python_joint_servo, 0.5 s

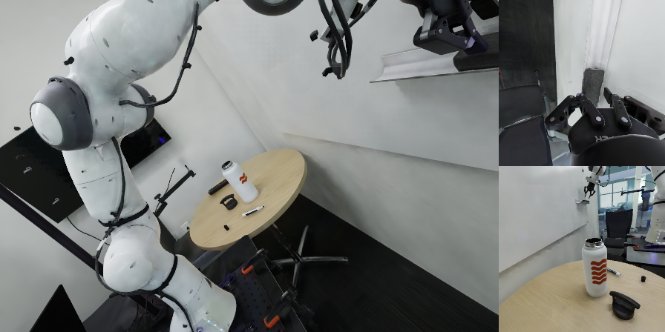R joints -1 20 -40 -87 37 122 34, 653 -365 450, 49 1 -87, 87 8 49, 46. Camera 269 -598 598, 12 92 -37, 77 -32 -55
arm.servo_j([-0.015, 0.356, -0.695, -1.515, 0.642, 2.132, 0.598])
arm.gripper.move(0.046)

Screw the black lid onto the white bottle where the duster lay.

arm.servo_j([0.173, 0.007, -0.677, -1.910, 0.354, 2.315, 0.486])
